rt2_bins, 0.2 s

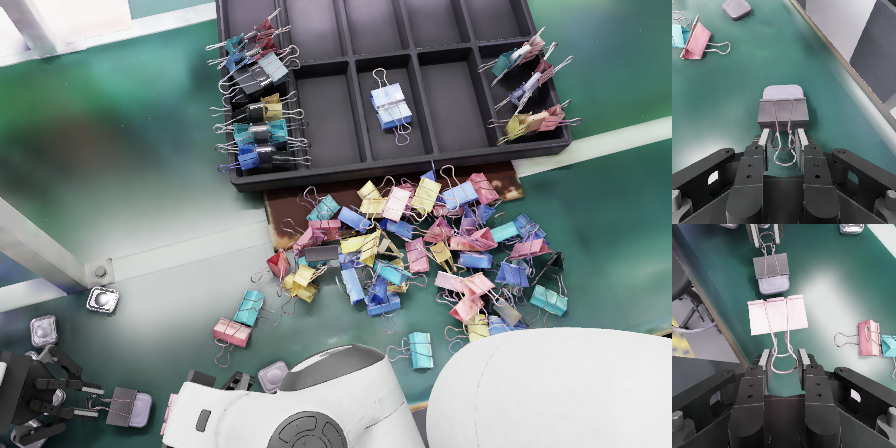R 249 230 119, 24 37 -90, 85 -53 1, 23. L 334 410 54, -22 -57 -79, -90 44 -6, 22. Camera 158 89 936, 36 -10 -93, -27 -96 0

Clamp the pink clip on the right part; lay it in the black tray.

0 126 129 113 128 129 128 254 128 128 128 128 128 128 255
